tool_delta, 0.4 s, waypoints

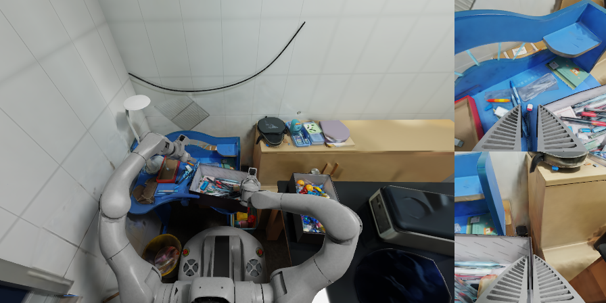R 122 929 639, 13 71 69, 98 1 -20, 5. L -227 867 752, 27 85 45, 86 0 -50, 26. Camera 1041, -1 73 69, 100 2 0

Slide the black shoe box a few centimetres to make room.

R490511487498501503495 L500500500500500500499
